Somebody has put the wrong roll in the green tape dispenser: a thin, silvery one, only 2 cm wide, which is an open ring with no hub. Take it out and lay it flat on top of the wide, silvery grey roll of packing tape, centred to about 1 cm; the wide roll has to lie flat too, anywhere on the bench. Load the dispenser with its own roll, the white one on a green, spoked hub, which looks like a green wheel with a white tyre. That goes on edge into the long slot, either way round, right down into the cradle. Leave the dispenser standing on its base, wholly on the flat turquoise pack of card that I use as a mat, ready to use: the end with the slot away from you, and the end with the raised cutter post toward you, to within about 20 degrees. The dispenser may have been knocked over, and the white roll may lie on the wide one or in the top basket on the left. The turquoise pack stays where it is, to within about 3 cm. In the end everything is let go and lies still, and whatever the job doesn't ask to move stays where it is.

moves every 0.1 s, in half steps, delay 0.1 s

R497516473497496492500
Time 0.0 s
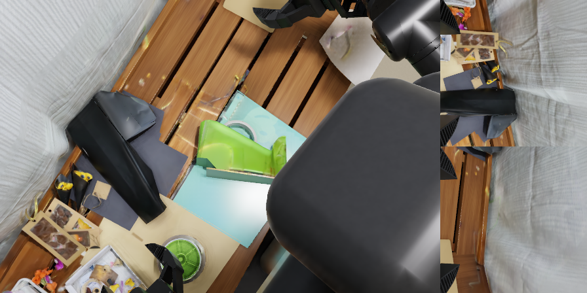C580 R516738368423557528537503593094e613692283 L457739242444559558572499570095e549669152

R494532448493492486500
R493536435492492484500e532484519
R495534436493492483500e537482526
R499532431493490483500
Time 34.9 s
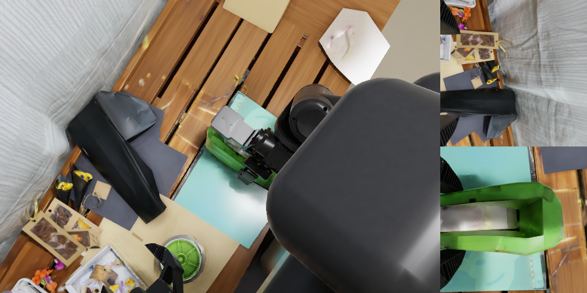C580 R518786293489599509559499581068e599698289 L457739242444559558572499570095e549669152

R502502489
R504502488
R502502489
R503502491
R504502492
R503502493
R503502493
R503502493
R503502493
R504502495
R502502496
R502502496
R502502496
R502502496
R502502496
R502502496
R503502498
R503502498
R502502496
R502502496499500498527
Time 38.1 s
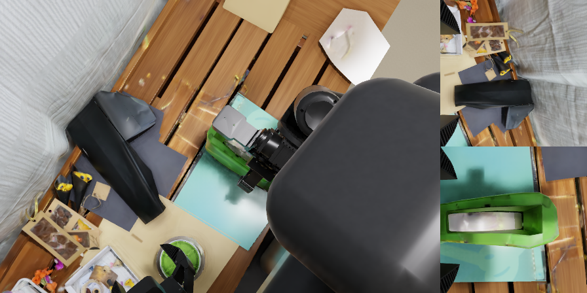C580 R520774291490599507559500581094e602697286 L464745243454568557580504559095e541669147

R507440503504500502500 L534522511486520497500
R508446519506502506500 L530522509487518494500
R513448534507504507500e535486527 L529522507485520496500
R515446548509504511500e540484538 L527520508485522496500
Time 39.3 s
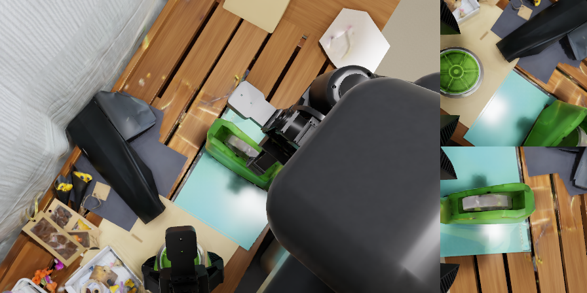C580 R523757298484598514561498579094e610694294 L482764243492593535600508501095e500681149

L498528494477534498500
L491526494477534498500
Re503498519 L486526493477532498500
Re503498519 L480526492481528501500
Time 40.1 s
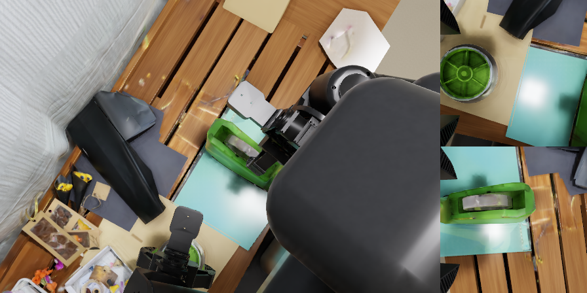C580 R523757298484598514561498579094e610694296 L480773240503599513595502468095e475683162

L500514500
L497514502497504499500
L497516499
L496514501497504499500
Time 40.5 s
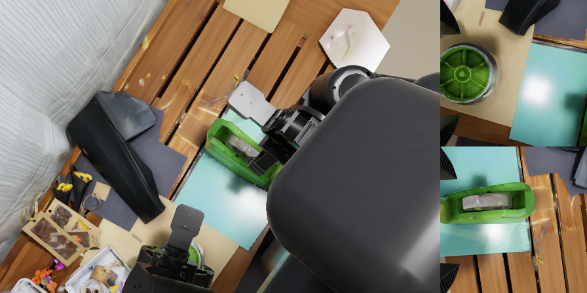C580 R523757298484598514561498579094e610694296 L479777240504599511594500465095e474683164

L499508498
hold
Re502498511
Re502498511
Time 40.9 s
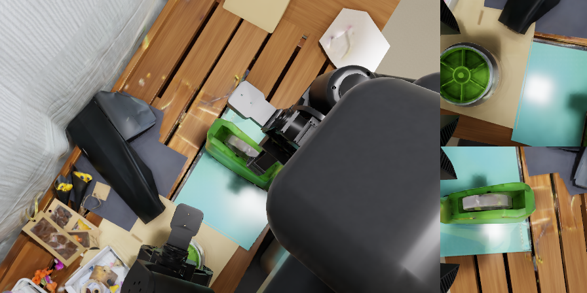C580 R523757298484598514561498579094e610694297 L479778240504599510593500464095e473683165

hold
hold
hold
L501518502
L502534503
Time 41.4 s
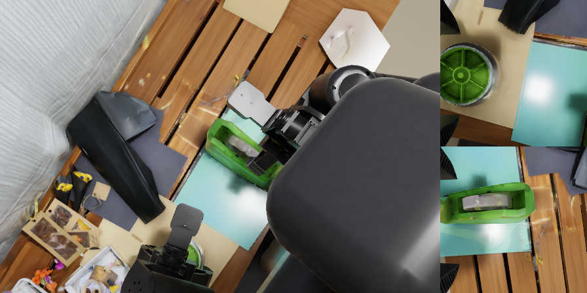C580 R523757298484598514561498579094e610693298 L479779240504599510593500464095e474684166

L503540501
L503538501
L502522499
L502506496
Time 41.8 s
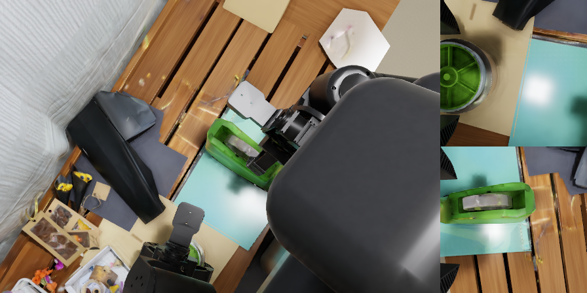C580 R523757298484598514561498579094e611693298 L479785241504599510593500464095e475685167

L502500499501500502460
L500500500501500502460
L502500499500500500460
L499500498500500500460
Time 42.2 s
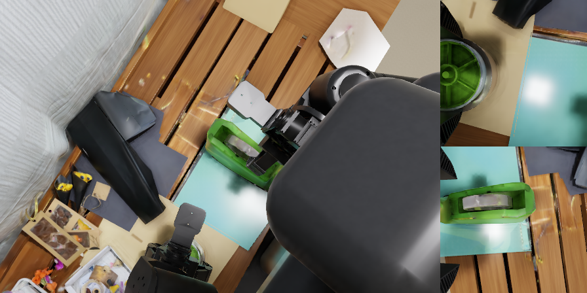C580 R523757298484598514561498579094e611693298 L480786241504599510593500464084e475686167

L499500498500500500460
L499500498500500500460
L498466497
L497430492
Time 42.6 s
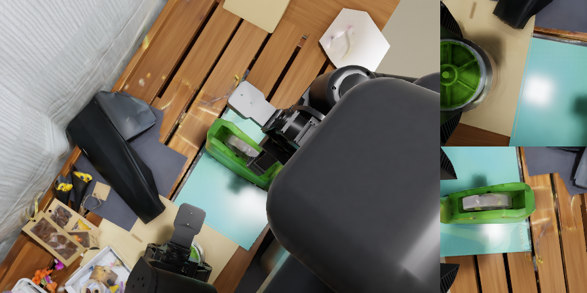C580 R523757298484598514561498579094e611693298 L480785240504599510593500464084e475685167

L498448501
L499484506
hold
hold
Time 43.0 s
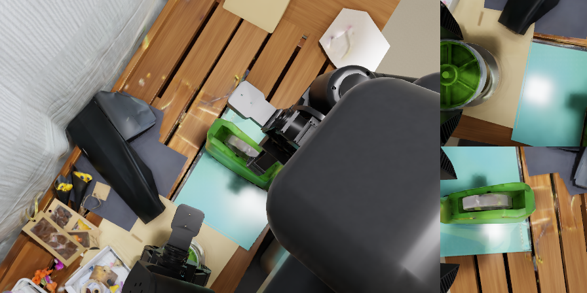C580 R523757298484598514561498579094e611693298 L479777240503599510593500464084e473683164

L515492526510502493490
L528484553520502487490
L524484547518502488490
L525484548521502488490
L532480555526504485490
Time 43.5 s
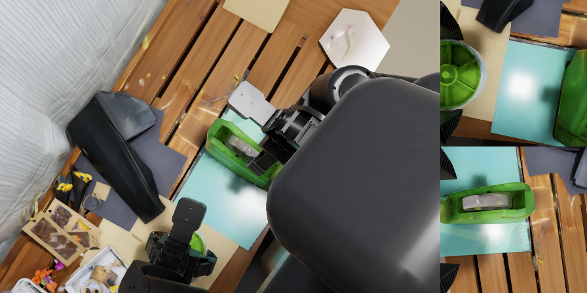C580 R523757298484598514561498579094e611693298 L485774251513596525592497462084e475683163

L521488534517502489490
L518488531518500488490
L530480548527502482490
L530478548528502481490
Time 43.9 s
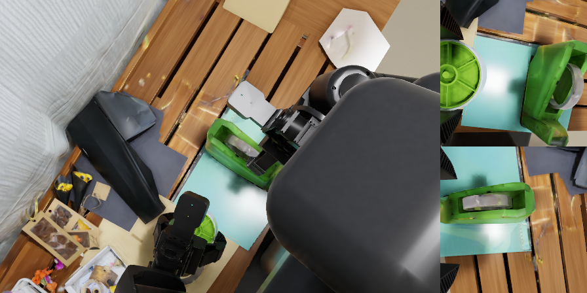C580 R523757298484598514561498579094e611693298 L491770260524588540591494459084e477682160

L527478544528502481490
L527478540528502481490
L527480537528500481490
R483482485484494501460 L527480533528500481490
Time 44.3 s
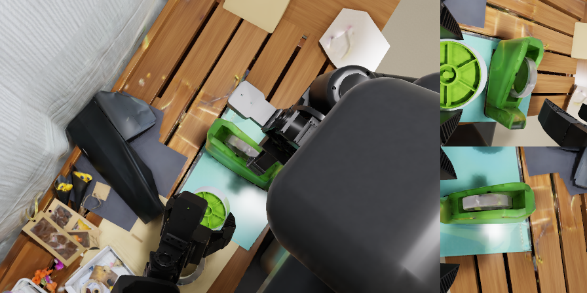C580 R523757298484598514561498579094e609693301 L497764270537573558589491456084e479682158

R464462471469488501460 L528478532527502479490
R454448482471490500460 L523480528525500481490
R459444486472492497476e454472661 L521480524527500482490
R479464497484492498491e467476594 L514490514517500489490
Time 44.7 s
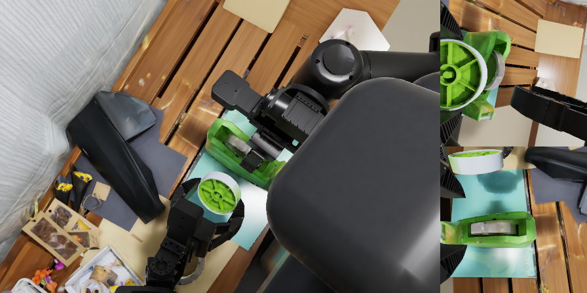C580 R516748292486598489555517581052e603693315 L503759277547553571587488452084e483684158

R476460490483494499500 L513492513515500490490
R479450483476494497500 L516482516520500487490
R474452493482498498500e464478558 L513488513517500486490
R481462496484498498500e472476552 L509492511515500490490
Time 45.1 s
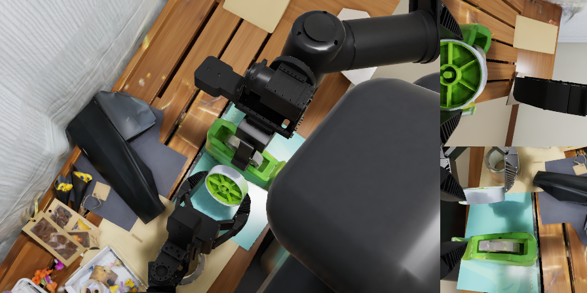C580 R512738289488596474554528580050e596689328 L506756280551539576585486450084e486687160

R487468494487498499500 L507492507512498492490
R489476498491500497500 L506494506508498494490
R491480497492500498500e485478534 L505494504507500496490
R491482497493500500500e487470542 L505494504505500497490
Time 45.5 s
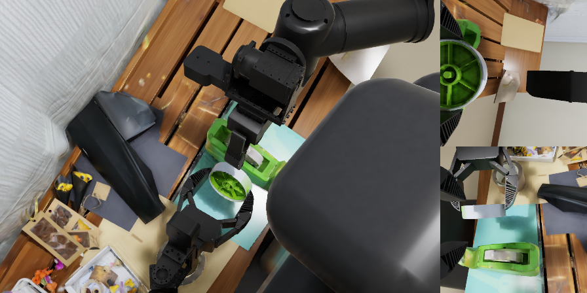C580 R510733288490593465554535577050e592685335 L508754281552532579585486449084e488689162

R496486501496498501500 L502496503505500497490
R495486496494498499500 L503496505505500497490
R495486496494500499500e490478528 L502498503505500497490
R493486497496500501500e487470535 L503494505505500497490
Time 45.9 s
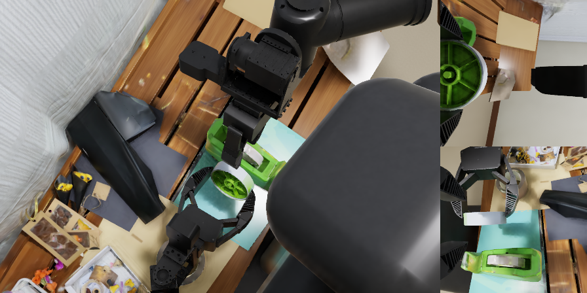C580 R509730287491592462554537576050e590682340 L508753281553528580585486449084e489689163

R497490499 L502498503
R498494497
R499498496e497492509
Re498492508
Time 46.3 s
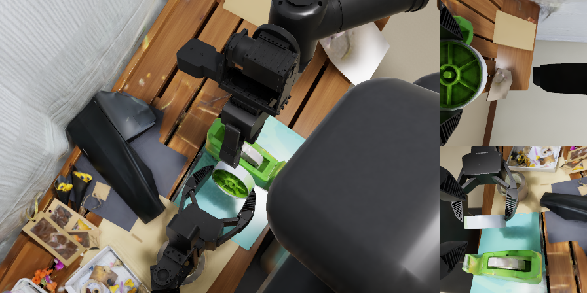C580 R508729287491592461554538575050e589679344 L509753282553526580585486449084e490690164

hold
hold
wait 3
R496528491
R495550482
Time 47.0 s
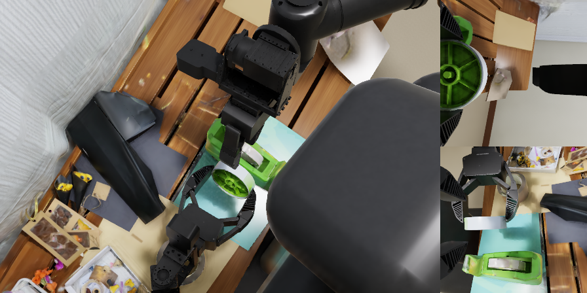C580 R508730287490592461553538576050e588678345 L509753282553526580585486449084e490690164

R502542482
R502534484e490494507
R498534487e488492511
R500532493
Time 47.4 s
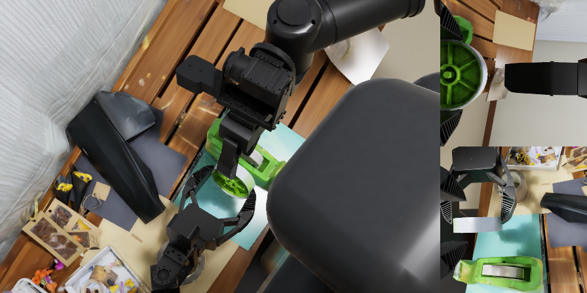C580 R507739283490591461553538576050e587680343 L509753282553526580585486449084e490690164

R500522493
R500518493
R500518493
R500516493
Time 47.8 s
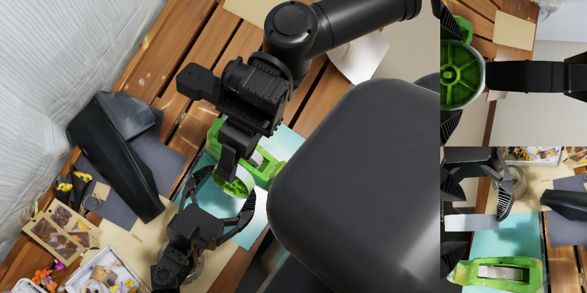C580 R507742282490592461553538576050e586680343 L509753282553526580585486449084e490690164

R500514493e492496506
R502514492e492496506
R501516497
R499512496
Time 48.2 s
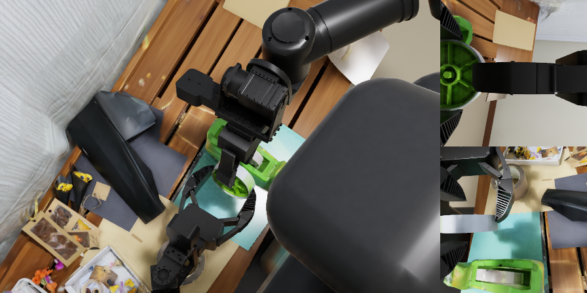C580 R507745281490591461553538576050e585680343 L509753282553526580585486449084e490690164

R501506497
hold
R500502500499500498460
R500502500499500498460
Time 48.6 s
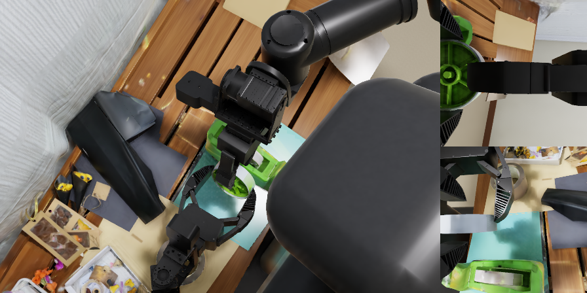C580 R507746280491591461553538575041e585681343 L509753282553526580585486449084e490690164

R500502500500500500460
R499500498498500501477
R499498496498500501481
R499498496498500501481
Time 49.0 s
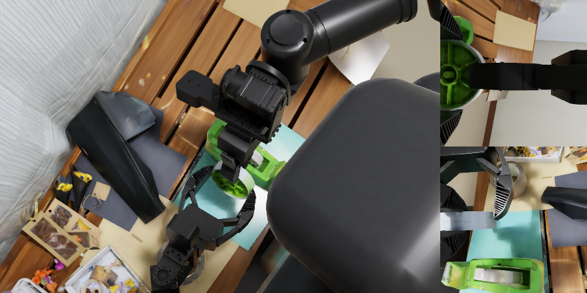C580 R507746281491592461553538576020e585681343 L508753282553527580585486449084e490690164

R498498497498500501481
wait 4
L501498502502500499514
L501498502502500499511
L501498502500500500509
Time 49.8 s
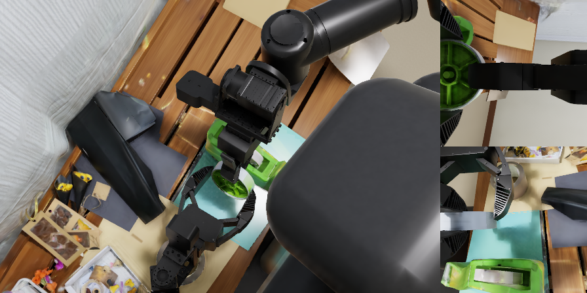C580 R506746279490591459553539575020e585681343 L509752282553525581585486449090e490690164

R503504508 L498502497498500501505
R503504508 L498504497
R503502505 L498504497
R502502503
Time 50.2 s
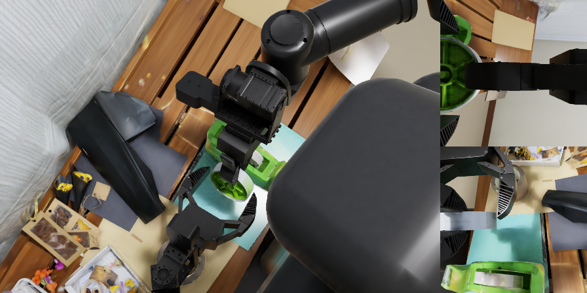C580 R507746280490591460553539575020e585680343 L509753282553526580585486449095e490690164

hold
R513484520 L492498488
R527466537502500499490 L486494478499500498500
R533470553507500496490 L487496480496496491460
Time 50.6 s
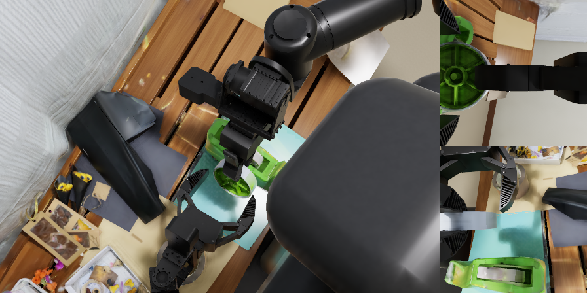C580 R509744283491591460554538575020e587679345 L508752280553526580585486449095e490689163

R535482556510500493490 L491498487494494484460
R522492536508500497490 L499502491495498489460
R522502536508502494490 L498506494492496488460
R531508549513502491490 L498506497491492482464
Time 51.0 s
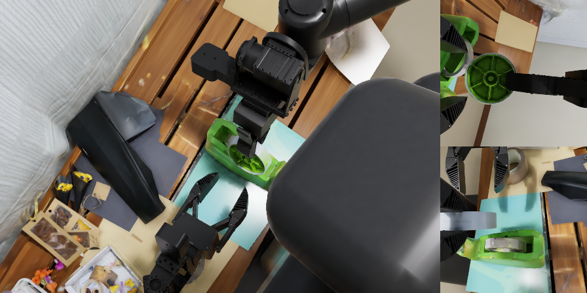C580 R516741293495594466556531577020e592672349 L506753278553525581584475453047e490688161

R529510550513502491490 L499504496492494484474
R528508549512502492490 L502506499489494481487
R533510557513502491490e513466520 L503508501489492476500
R530508552513502491490e511468519 L503506501491494480500
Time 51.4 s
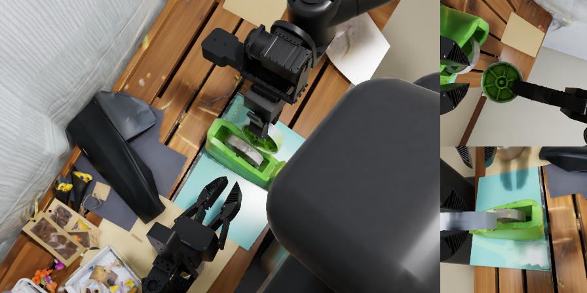C580 R522744305501597476558519579020e595668352 L506754277552523582582459460022e490688161

R530508548513502491490 L502508499488494479500
R536510553515502490490 L501510502486492476500
R531510549513504491490 L504506502489494481500
R516506523505502497490 L503508505487492477500
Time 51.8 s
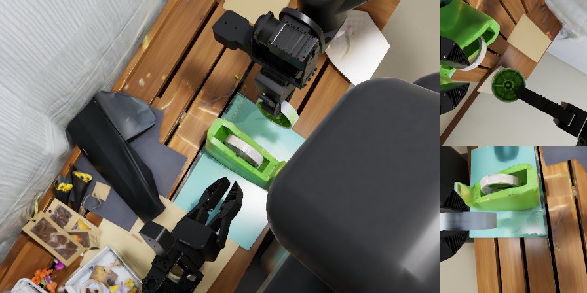C580 R529745315507599486561507579020e597663354 L507756277552522583576443468022e492689161

R503502505 L500510507483490471500
Re494488509 L502512511482490469500
Re492488510 L501512512481490472500
L500514514482492473500
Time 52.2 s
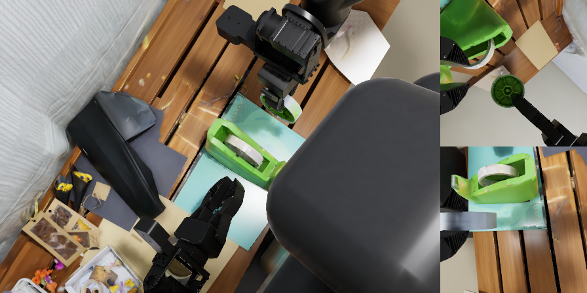C580 R529746316507599486561507579020e598661355 L507758278551522583565426480022e492690163

L501512516482492473500
L501514519482492473500
L503514519483492475500
L500508514489494488500
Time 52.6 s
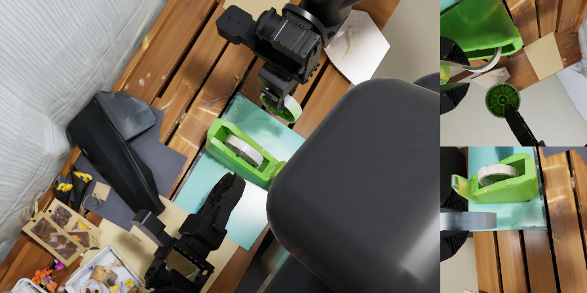C580 R529746316507599486561507579020e597661355 L508761281550523583549413495022e493692166

L503504512497498495500
Re492488510 L506502513498498497500
Re492486510 L507504514498498497500
L507504514498500497500
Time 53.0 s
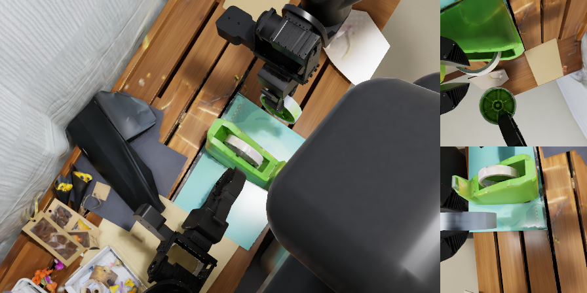C580 R529746316507599486561507579020e597660356 L509763284549524584545411500022e494694169

L506504513497500495500
L506504513
L508504512498498497500
L504502507
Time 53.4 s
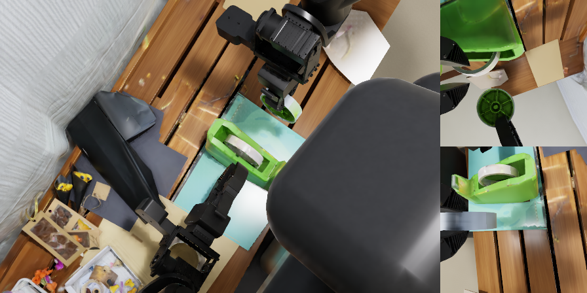C580 R529746316507599486561507579020e597659357 L510764287549525583543410502022e495695171

hold
hold
hold
L511504512
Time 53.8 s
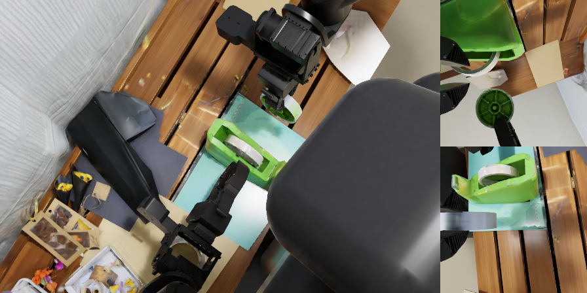C580 R529746316507599486561507579019e596659357 L511764287549525583542409502022e495695172

L518510524
L521508527
L517508525502498499500
L513506523
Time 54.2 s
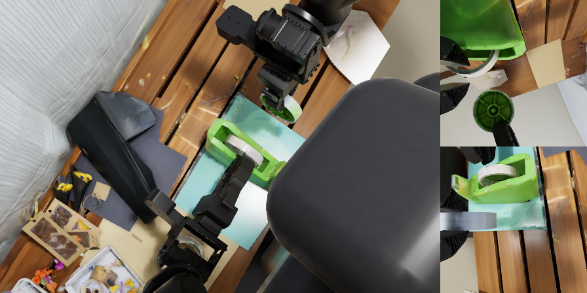C580 R529746316507599486561507579019e596659357 L514766292549524584542409502022e497697175

L513506520
L507502514503502498492
L507500510507504496492
L503500505513506491495
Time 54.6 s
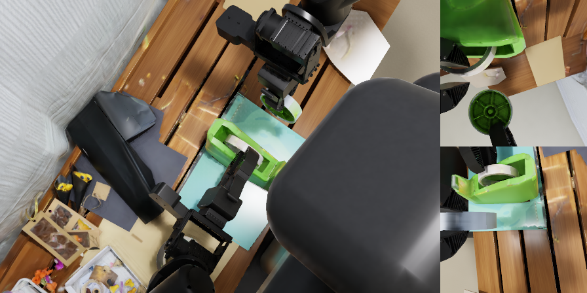C580 R529746316507599486561507579019e596659357 L516766295550521584539408499016e498699179

L501498502518508488500
L499500498517508489500
L497500499517508489500
L498502501510504493500
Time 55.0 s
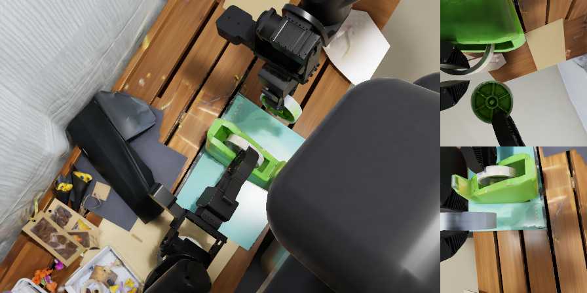C580 R529746316507599486561507579020e596659357 L516765294556506583531406486015e497700185

L498504501
L502500499500502500485
L503498501500502500485
L501498502501500502492
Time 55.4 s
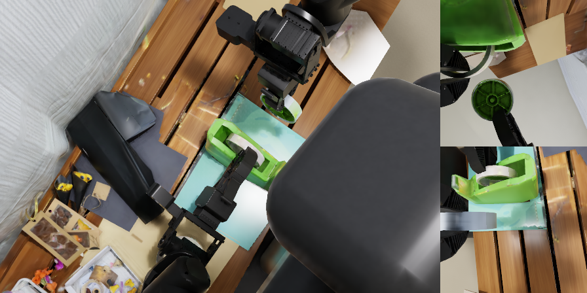C580 R529746316507599486561507579020e596659357 L516765295557503582529406483008e496700188

L500498500501500502493
L502500499500500500493
hold
L503476498
L507452496
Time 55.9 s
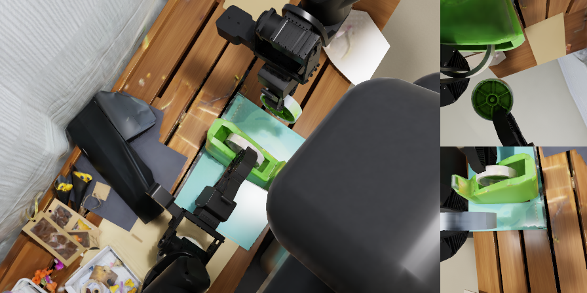C580 R529746316507599486561507579020e596659357 L517764294557504582530406484008e496700185

L507440496
L508440494
L508440494
L507440493
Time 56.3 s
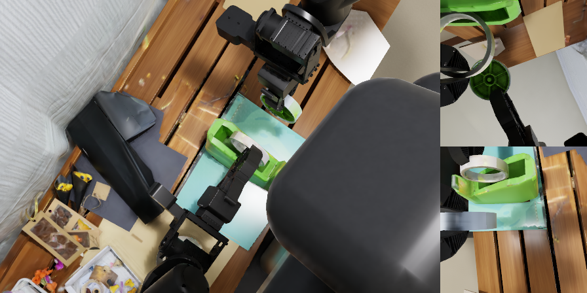C580 R529746316507599486561507579020e596659357 L518752293557504582530406484008e497698178

L505462497
L500486500
hold
hold
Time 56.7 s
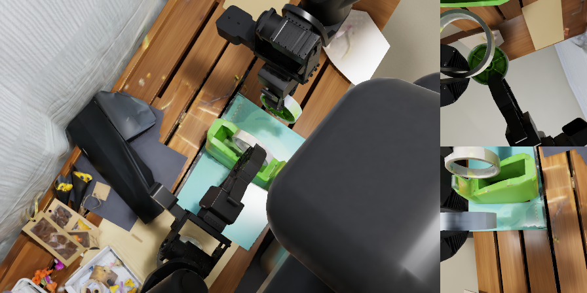C580 R529746316507599486561507579020e596659357 L519747293557503582530406483008e496696172

hold
L483506482486498507493
L468514463472496516493
L460512455469496518493
L464508457471496517493
L464510457469496518493
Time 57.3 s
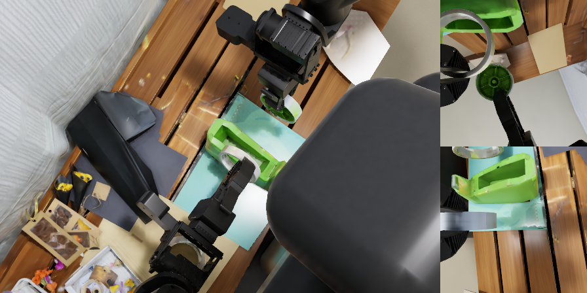C580 R529746316507599486561507579020e596659357 L512751284552529580541409506008e494692165

L467512457469496518493
L468510459471496517493
L469512458469496518493
L469512458469498518493
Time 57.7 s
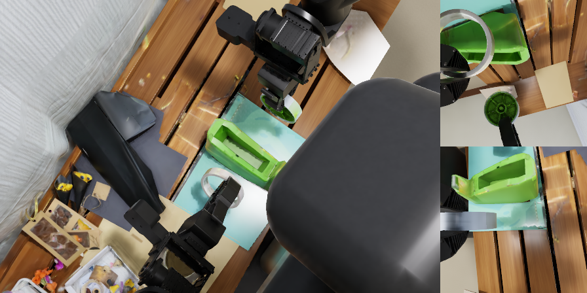C580 R529746316507599486561507579020e596659357 L505755275544555571553420529008e492688159

L470512460469498518493
L469514461469496518493
L473514463471498517493
L475516463471498517493
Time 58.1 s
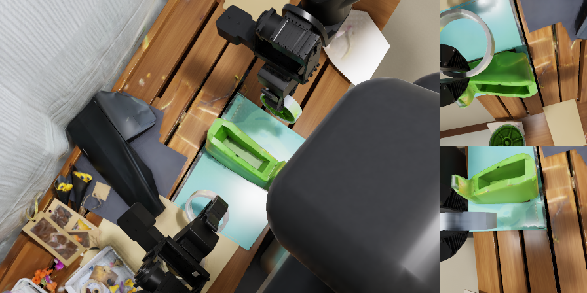C580 R529746316507599486561507579020e596659357 L499758267535573558561435545008e492687158

L477516465469498518493
L480518467469498518493
L483518471472498519493
L492522470471500517493
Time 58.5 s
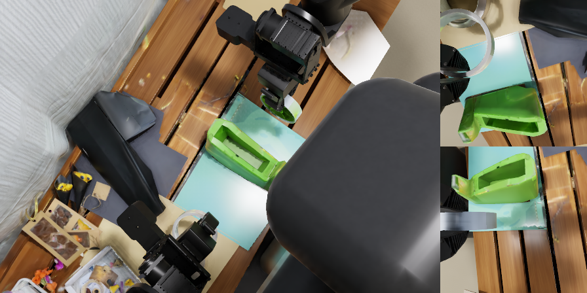C580 R529746316507599486561507579020e596659357 L493763258521591536568460561008e493689161

L497524471469500518493
L505528475470500520493
L513530477472502519493
L523536484477502516493
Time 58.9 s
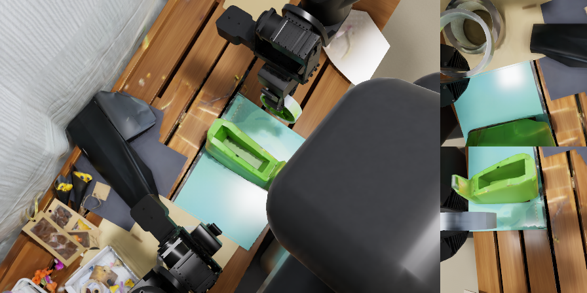C580 R529746316507599486561507579020e596659357 L493769251506599514573486567008e497693166

L527536494482502512493
L527528497487502509493
L514524500493502504493
L509522499497500502493
